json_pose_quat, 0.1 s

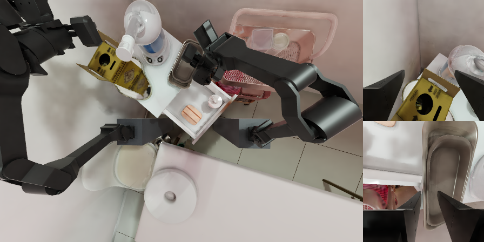R 306 -44 36, 19 37 -91, 41 81 42, 27. L 347 308 274, 75 -1 -67, -2 -100 0, 85. Camera 75 -37 615, -3 11 -99, 0 -99 -11
{"right": {"position": [0.306, -0.044, 0.036], "rotation": [0.050, 0.228, 0.950, 0.208], "gripper": 0.027}, "left": {"position": [0.347, 0.308, 0.274], "rotation": [0.004, 0.912, -0.007, 0.409], "gripper": 0.085}}

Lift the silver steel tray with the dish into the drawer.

{"right": {"position": [0.309, -0.038, 0.021], "rotation": [0.048, 0.228, 0.950, 0.207], "gripper": 0.026}, "left": {"rotation": [0.003, 0.912, -0.007, 0.410]}}
